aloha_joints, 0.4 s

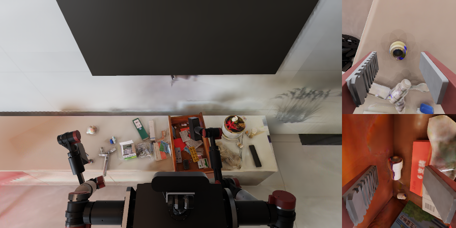R joints 134 -112 -85 -64 -10 69 82, 588 -90 79, 61 22 -76, -75 -14 -64, 44. L joints -111 -76 71 -103 -13 127 -105, 360 572 63, 4 -8 -100, 87 50 0, 43. Camera -102 19 1236, 57 1 -82, 0 -100 -1
[-1.939, -1.324, 1.237, -1.801, -0.228, 2.212, -1.831, 0.61, 2.332, -1.954, -1.486, -1.120, -0.175, 1.200, 1.439, 0.63]

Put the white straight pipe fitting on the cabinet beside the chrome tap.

[-1.939, -1.324, 1.237, -1.801, -0.228, 2.212, -1.831, 0.62, 2.372, -1.938, -1.586, -1.078, -0.147, 1.206, 1.261, 0.62]
